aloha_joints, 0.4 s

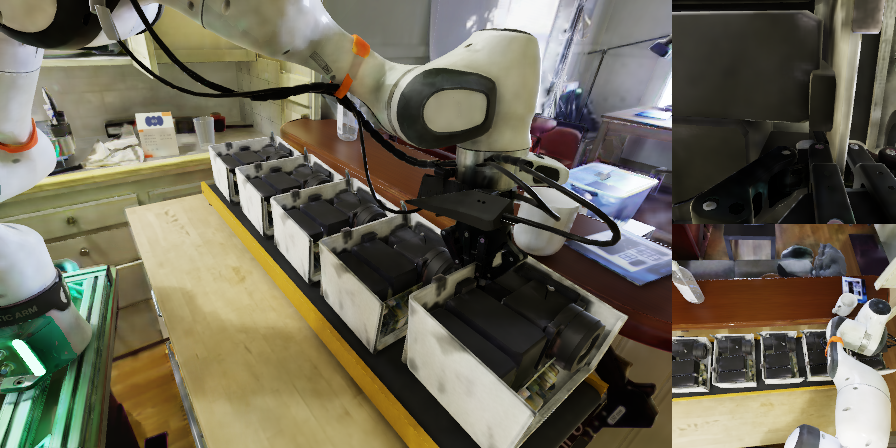R joints -27 33 8 -85 -13 123 -28, 673 -276 151, 3 -13 -99, -24 96 -14, 8. Camera 313 -607 496, 32 81 -49, 94 -35 3
[-0.468, 0.573, 0.139, -1.489, -0.219, 2.146, -0.496, 0.09]

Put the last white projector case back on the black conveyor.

[-0.463, 0.614, 0.129, -1.497, -0.232, 2.192, -0.479, 0.01]
